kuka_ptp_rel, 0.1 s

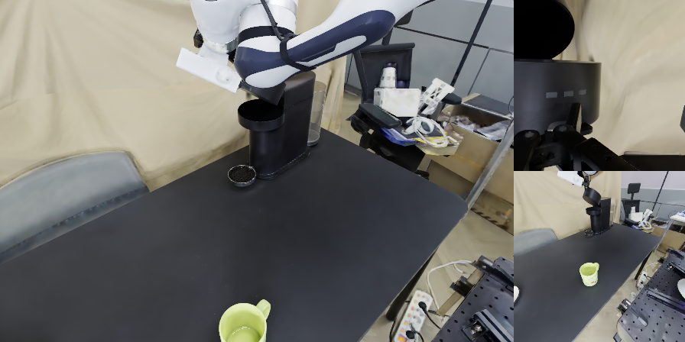R joints -18 34 29 -83 -73 136 109, 842 -26 384, 63 -44 -64, 74 58 34, 84. Camera 175 404 663, 61 -48 -63, -62 -78 0

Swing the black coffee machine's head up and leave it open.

PTP_REL {A1 -1.62, A2 0.27, A3 1.32, A4 0.98, A5 3.41, A6 0.03, A7 -2.72}
